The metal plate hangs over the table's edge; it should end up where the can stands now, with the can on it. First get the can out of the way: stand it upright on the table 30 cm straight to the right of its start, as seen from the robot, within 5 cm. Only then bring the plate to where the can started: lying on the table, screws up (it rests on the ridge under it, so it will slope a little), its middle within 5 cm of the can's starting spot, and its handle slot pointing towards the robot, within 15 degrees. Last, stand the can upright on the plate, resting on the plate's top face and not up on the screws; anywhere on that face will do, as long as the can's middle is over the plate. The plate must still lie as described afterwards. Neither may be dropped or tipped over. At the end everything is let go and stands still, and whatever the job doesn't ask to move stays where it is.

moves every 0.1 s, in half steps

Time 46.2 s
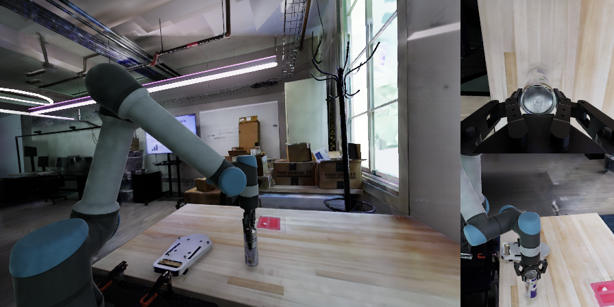C503 R517587404499600499530501595050

R503442501
R503452501
R503464501
R503474501
R504482500
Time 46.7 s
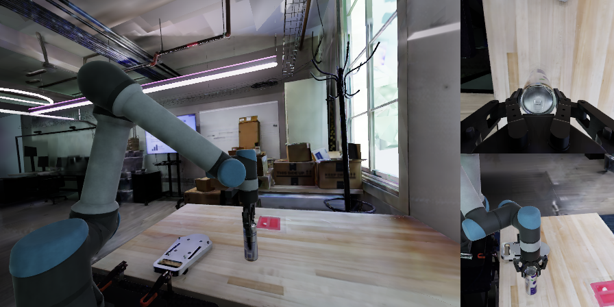C503 R517582404499600499530501595050

R504486500
R504490500
R503492501
R503496501
hold
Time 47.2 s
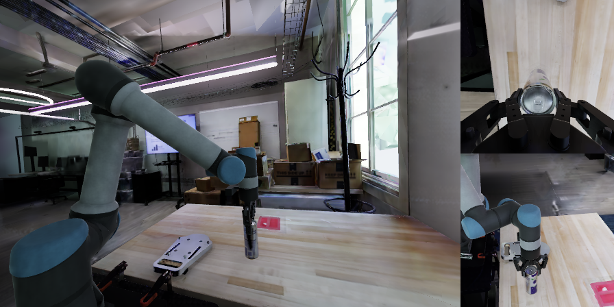C503 R518580404500600500530500595050

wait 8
R483502515
R437498553499500503490
R369496601497502504490
R291490643494502505490
R315490622494502505490
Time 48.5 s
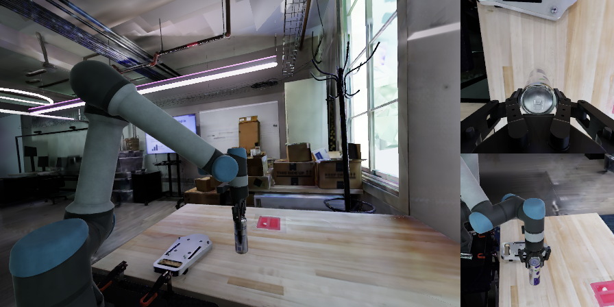C503 R505580415499600499530502595050

R266490628491502504490
R233490618490502503490
R280492588492502502490
R263492574492502502490
R278494551491502500490
